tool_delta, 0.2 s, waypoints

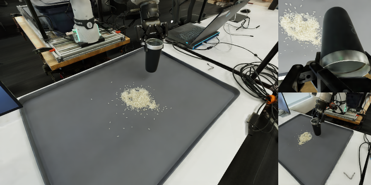R 72 286 543, 19 86 -47, 93 0 37, 73. Camera 454, 2 72 70, 100 -3 0

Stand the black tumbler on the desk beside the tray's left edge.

R511532483497499494460
